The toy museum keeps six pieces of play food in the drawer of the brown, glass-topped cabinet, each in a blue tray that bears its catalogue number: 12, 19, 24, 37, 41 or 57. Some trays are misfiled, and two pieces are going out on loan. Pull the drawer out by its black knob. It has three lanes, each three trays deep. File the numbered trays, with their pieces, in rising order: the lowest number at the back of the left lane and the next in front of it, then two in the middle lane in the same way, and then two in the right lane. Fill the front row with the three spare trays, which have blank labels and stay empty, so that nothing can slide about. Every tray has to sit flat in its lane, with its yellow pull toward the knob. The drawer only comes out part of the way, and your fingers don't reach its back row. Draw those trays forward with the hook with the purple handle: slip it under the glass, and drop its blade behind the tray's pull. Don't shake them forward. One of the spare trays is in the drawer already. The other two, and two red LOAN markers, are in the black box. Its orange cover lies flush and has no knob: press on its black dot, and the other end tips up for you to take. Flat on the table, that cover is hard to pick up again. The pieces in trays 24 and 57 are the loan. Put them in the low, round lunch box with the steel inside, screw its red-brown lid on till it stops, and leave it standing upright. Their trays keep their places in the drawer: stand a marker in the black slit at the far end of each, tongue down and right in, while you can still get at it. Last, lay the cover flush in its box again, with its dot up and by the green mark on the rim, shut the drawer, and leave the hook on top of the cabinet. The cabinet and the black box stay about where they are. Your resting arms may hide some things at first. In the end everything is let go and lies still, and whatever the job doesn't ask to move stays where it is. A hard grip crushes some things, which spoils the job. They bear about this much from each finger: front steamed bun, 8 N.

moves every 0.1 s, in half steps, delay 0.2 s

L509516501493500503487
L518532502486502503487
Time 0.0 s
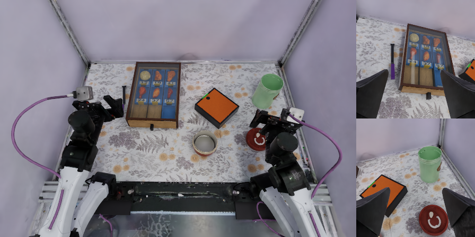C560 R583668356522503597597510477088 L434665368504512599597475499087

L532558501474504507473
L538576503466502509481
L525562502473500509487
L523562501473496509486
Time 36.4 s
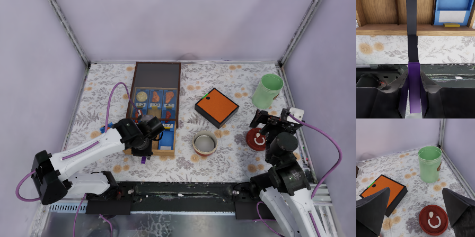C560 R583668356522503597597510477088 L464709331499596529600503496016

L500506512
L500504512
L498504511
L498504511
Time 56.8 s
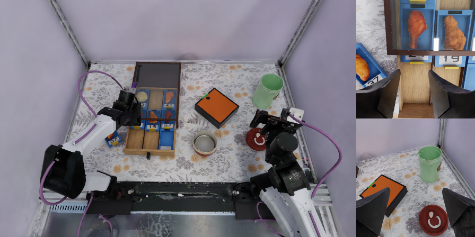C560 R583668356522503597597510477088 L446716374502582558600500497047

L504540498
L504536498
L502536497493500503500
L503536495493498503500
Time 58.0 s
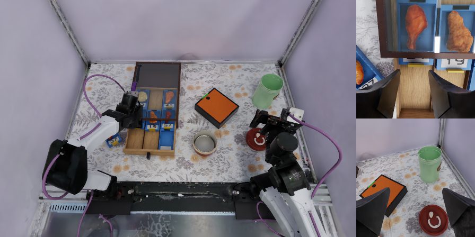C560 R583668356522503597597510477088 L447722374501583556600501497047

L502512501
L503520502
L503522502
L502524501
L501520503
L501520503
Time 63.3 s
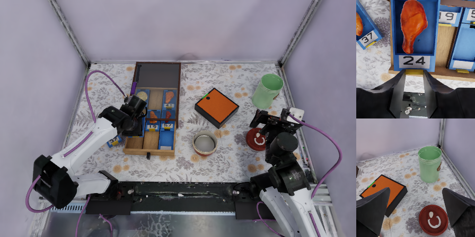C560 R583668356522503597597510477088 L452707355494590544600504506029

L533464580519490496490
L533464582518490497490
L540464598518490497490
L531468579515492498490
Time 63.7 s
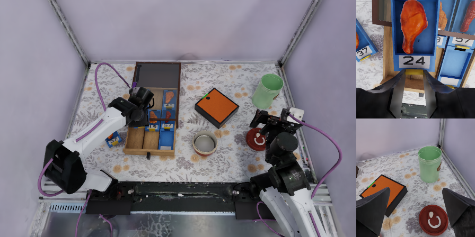C560 R583668356522503597597510477088 L457706366491587548599504511029

L527472576515492498490
L528474579515492498490
L532474589515490498490
L525476573514492497490
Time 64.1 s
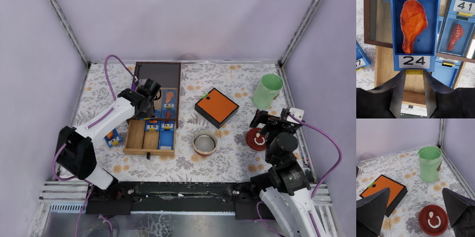C560 R583668356522503597597510477088 L463706376490586550599504514029

L514490549514494497490
L505500534511494497490
L502508530511496497490
L498520525507496500490
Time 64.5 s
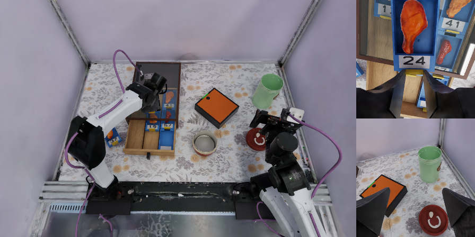C560 R583668356522503597597510477088 L467707385489585552599503516029

L495518518506496502490
L495512516506496502490
L493506515507496500490
L494508513507496500490
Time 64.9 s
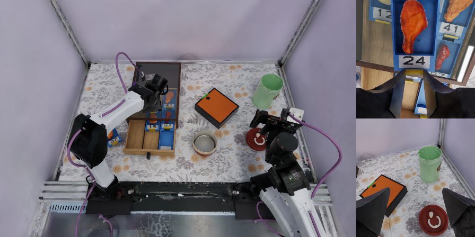C560 R583668356522503597597510477088 L468711386490584553599502516029

L494510510504496500490
L494510510504496500490
L495508511504496500490
L494504510
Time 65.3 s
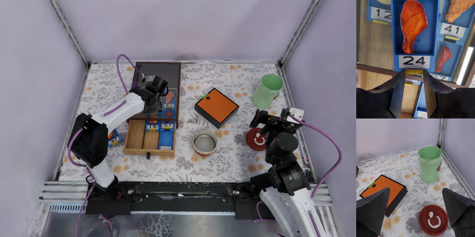C560 R583668356522503597597510477088 L468714387490584554599502516029

L494498510
L492496509
L493496507
L493496507
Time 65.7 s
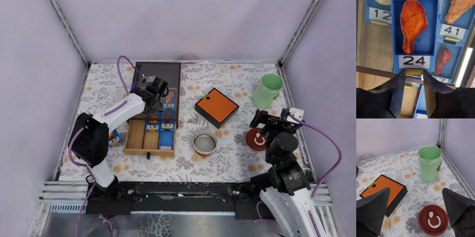C560 R583668356522503597597510477088 L468715387490583554599501517029

L491496506
L494496506
L495496504
L495496504503500499516
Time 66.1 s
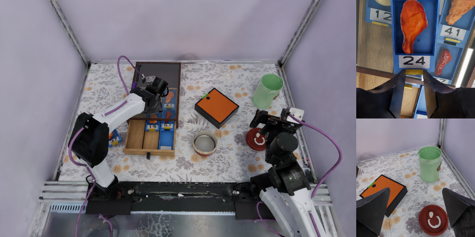C560 R583668356522503597597510477088 L468715387489583555599502517029

L498498503503500499516
L499498502501500498515
hold
L499500494
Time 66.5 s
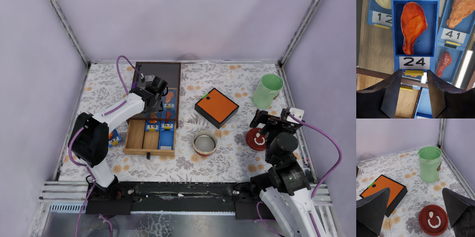C560 R583668356522503597597510477088 L467714389489582556598501518043

L500500493
L500500493
L502500494
L500498496
L500498496
L500498496
L502498497
L502498497
L500498496
L502498497
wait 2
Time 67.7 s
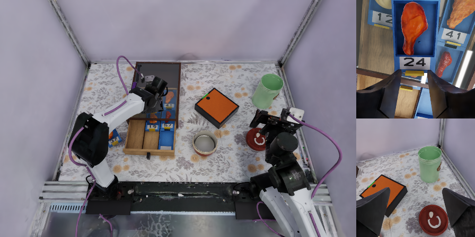C560 R583668356522503597597510477088 L467715388489582556598501518044

hold
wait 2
L502484501
L500470500
L500444507497500501505
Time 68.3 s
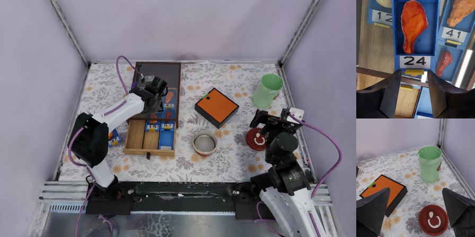C560 R583668356522503597597510477088 L467715388489583555598501518044

L503420518497500498505
L500430545484500495511
L492468554472500496508
L487512539467502500506
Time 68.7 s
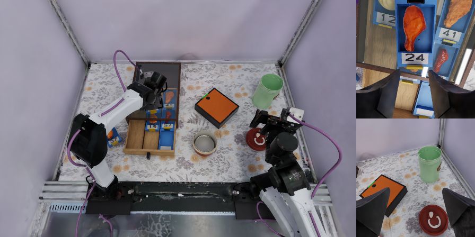C560 R583668356522503597597510477088 L468706389490583555598500519049

L488542523460506503500
L494538510461508502500
L499518523469508500500
L497516527475506498500
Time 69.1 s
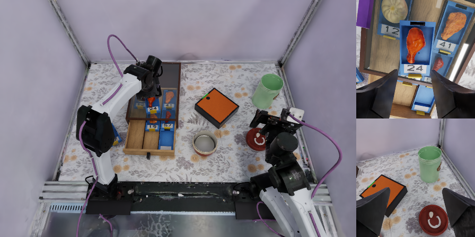C560 R583668356522503597597510477088 L465703398491589545598500521055

L494520513477506499500
L496522507478506501500
L498522506480506502500
L500522512483504501500
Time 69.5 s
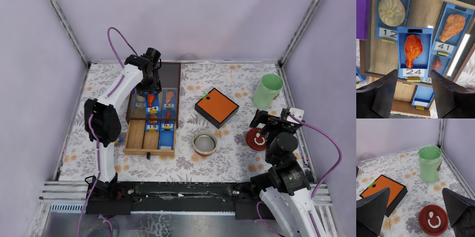C560 R583668356522503597597510477088 L465703402493593536598500520055

L498524515483504501500
L496524514483504501500
L497522508486504500500
L499520502488504500500
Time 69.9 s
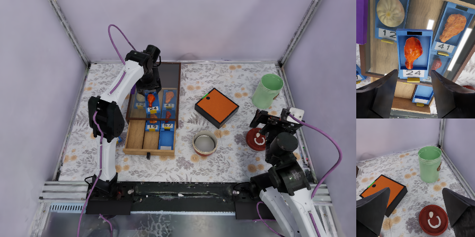C560 R583668356522503597597510477088 L465704404494595531598500519055

L499520497490504501500
L502518501494504501500
L502516504
L501516506
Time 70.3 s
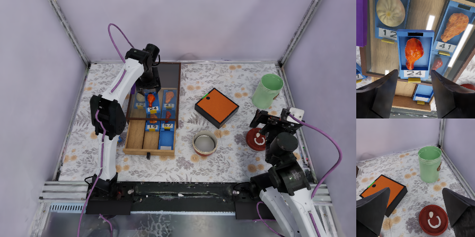C560 R583668356522503597597510477088 L464704404494596528598500519055

L501516506
L501514506
L501506503
L501498503
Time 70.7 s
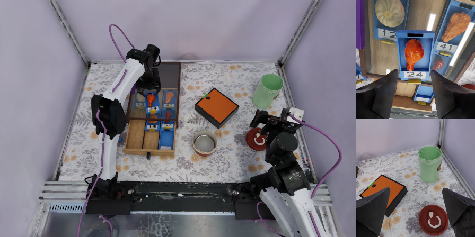C560 R583668356522503597597510477088 L465706404494596526598501518055

L501494503
L501494503
L499496502
L500498500
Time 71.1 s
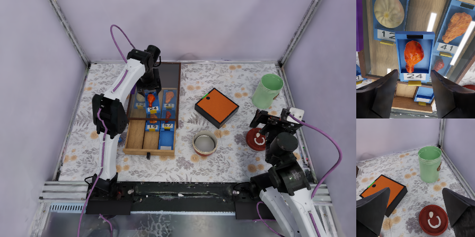C560 R583668356522503597597510477088 L465707405494596526598502517055

hold
L499504502500508500500
L499510502500518500500
L500522504500526500500
L498534506500532500500
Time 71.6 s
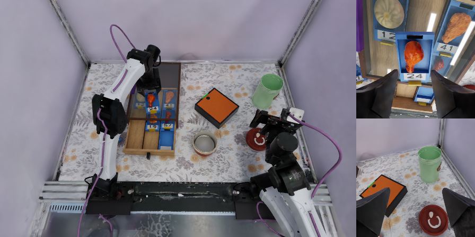C560 R583668356522503597597510477088 L465707405494596526599501516055

L500530504500524500500
L501526506503516499500
L503518507504510498500
L503522502504506498500
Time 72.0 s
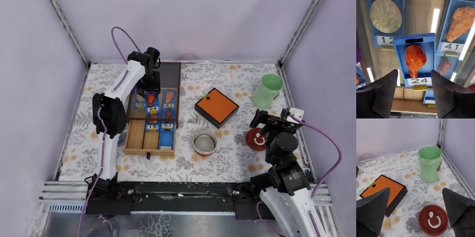C560 R583668356522503597597510477088 L464711405496597525600503504055

L503514502
L503514502
L502508504507500497500
L502510501
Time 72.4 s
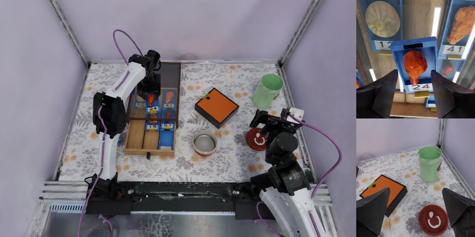C560 R583668356522503597597510477088 L464715405497597524600503502055

L502506501
hold
hold
hold
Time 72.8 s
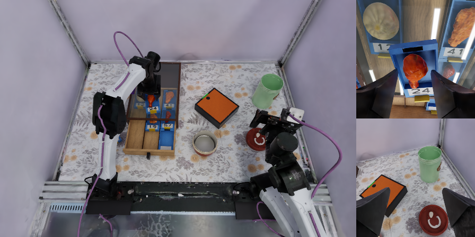C560 R583668356522503597597510477088 L464717405497597525600502501055

hold
hold
hold
hold
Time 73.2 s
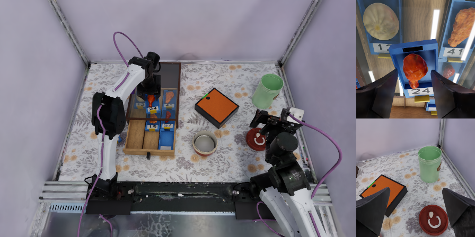C560 R583668356522503597597510477088 L464717405498597526600502501055

hold
hold
L502500501500500500495
L502500501500500500495
L502502501500500500495
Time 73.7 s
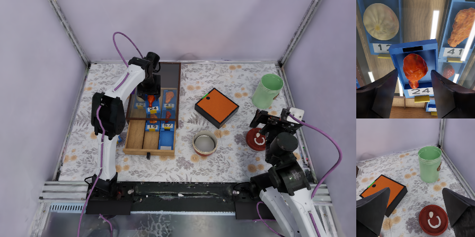C560 R583668356522503597597510477088 L464717405498596527600502501055

L503502499498502499490
L500502496497502501495
L500502493494500501490
L499502494496500502490
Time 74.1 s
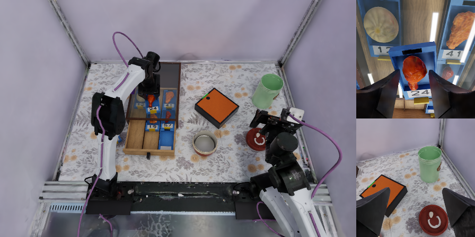C560 R583668356522503597597510477088 L464716406499596528600501501046

L499502494496500502495
L499502494496500502490
L497502493496500502495
L498502496497500501495
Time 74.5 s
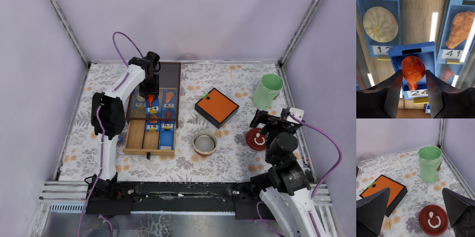C560 R583668356522503597597510477088 L464716406499596528600501501038

L498500499497500501495
L500500500497500501505
hold
hold
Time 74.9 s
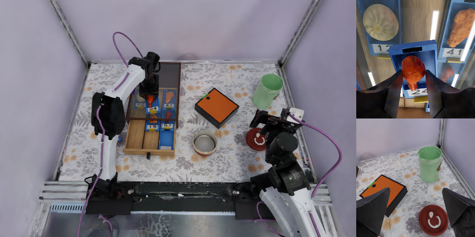C560 R583668356522503597597510477088 L464717405498596526600501501037

hold
hold
L502482501
L502462501
L519432496504506500500
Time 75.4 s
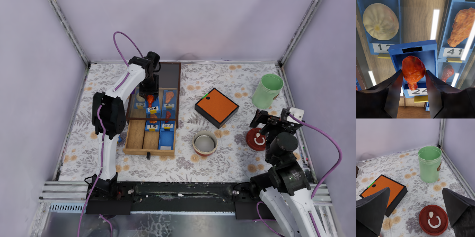C560 R583668356522503597597510477088 L464716405498597526600502501037

L537414490505512503500
L560436476505518508500
L581468466504526512500
L583502455501528517500
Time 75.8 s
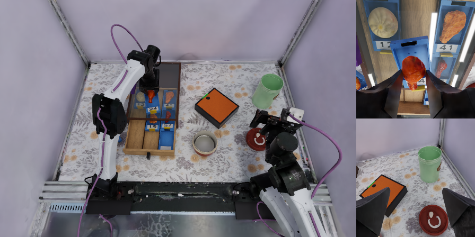C560 R583668356522503597597510477088 L467706407500595530600500499037

L555512469500520514500
L548506476506520513500
L548496476511520512500
L560494472516524512500
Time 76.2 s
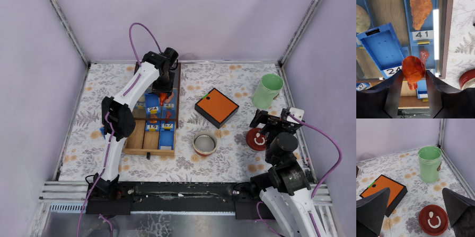C560 R583668356522503597597510477088 L482705400501596529599504485037

L553494476514520511500
L555492469516522508500
L551488468519520507500
L554488463522522507500
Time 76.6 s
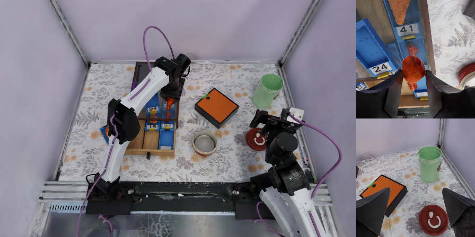C560 R583668356522503597597510477088 L491706394500595531596509474037

L544474476523518505500
L555462473526520500500
L555458473526520500500
L560462465527524503500
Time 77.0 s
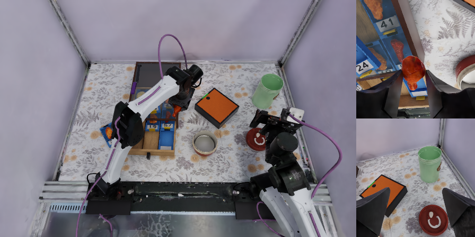C560 R583668356522503597597510477088 L499709386499595533592514464037

L547466475523518501500
L549472467523520501500
L547476466523520501500
L554476459525524502500
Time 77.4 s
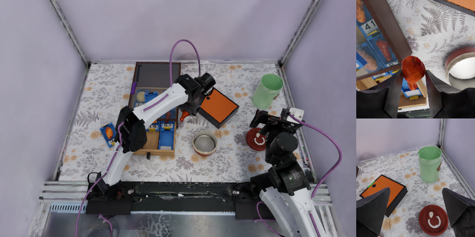C560 R583668356522503597597510477088 L509708379502592538587518454037

L544472471524518499500
L545478462524520496500
L537488460524520496500
L539494454525522497500
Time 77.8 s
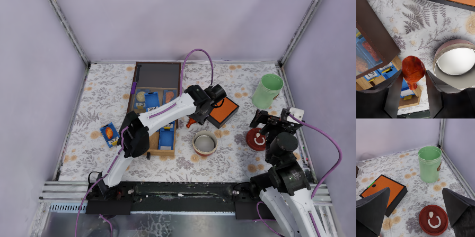C560 R583668356522503597597510477088 L517710371504591542580522445037

L535484470525518494500
L540486471524518492500
L531488477521514492500
L524490480521512492500
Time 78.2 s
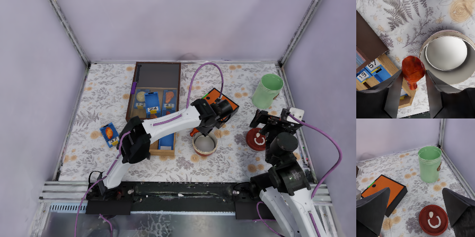C560 R583668356522503597597510477088 L522714362506589545573526437037

L522488483521510492500
L522484483520510491500
L519476493518508490500
L513476501514504492500
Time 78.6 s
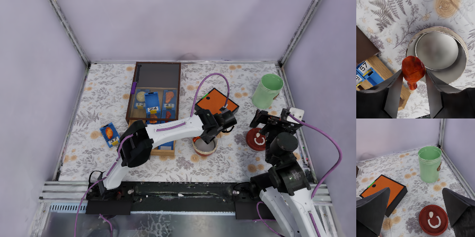C560 R583668356522503597597510477088 L525718356508588547568529433037

L508478510512500496500
L505482510509500496500
L506488509507498500500
L507494507506498502500
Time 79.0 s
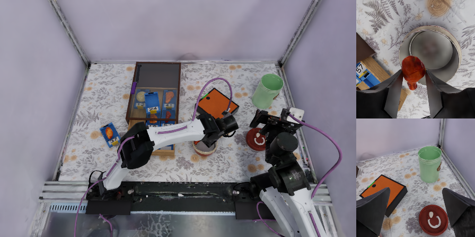C560 R583668356522503597597510477088 L526719354510587548567530432037

L508500505505498503500
L504504505
L501502503
L501496503
L502490504506498499500
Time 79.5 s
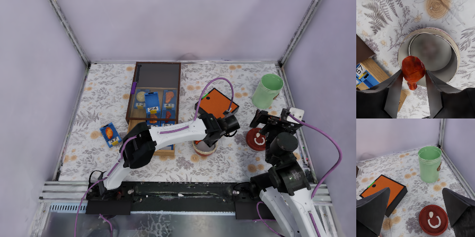C560 R583668356522503597597510477088 L527720355509588547566530432037

L504490505506498499500
L502490504506498499500
L502492504506498499500
L501494503
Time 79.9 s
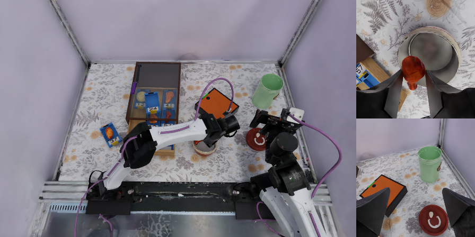C560 R583668356522503597597510477088 L527720355508588547566531432037

L500496504
L500498504
hold
hold
